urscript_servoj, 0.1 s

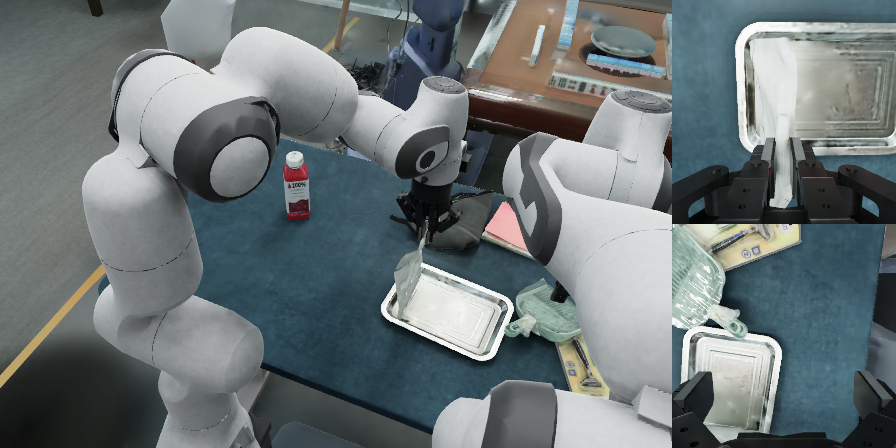R joints 1 -41 0 -153 0 112 44, 332 -243 323, 1 1 -100, -100 -3 -1, 85. L joints -3 0 -26 -131 -2 131 -65, 449 -1 218, -2 -3 -100, -13 -99 3, 9. Camera -332 -123 1012, 66 26 -71, 37 -93 0
servoj([0.0184, -0.7125, -0.0050, -2.6656, 0.0077, 1.9589, 0.7673]) # right
rq_move(0) # right
servoj([-0.0540, 0.0057, -0.4503, -2.2895, -0.0417, 2.2938, -1.1305]) # left
rq_move(228) # left

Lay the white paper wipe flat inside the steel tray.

servoj([-0.0939, 0.0895, -0.4733, -2.2512, 0.0547, 2.3330, -1.2566]) # left
rq_move(254) # left
